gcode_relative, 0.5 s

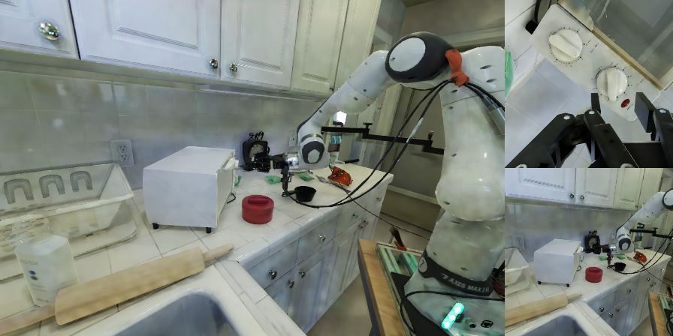R 642 -272 146, 96 24 -14, -5 64 77, 40. Camera 362 535 399, 29 -91 -31, -94 -32 6

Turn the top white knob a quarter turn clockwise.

G91 G1 X21.9 Y6.6 Z-2.1 A0.4 B0.1 C0.5 S40.2
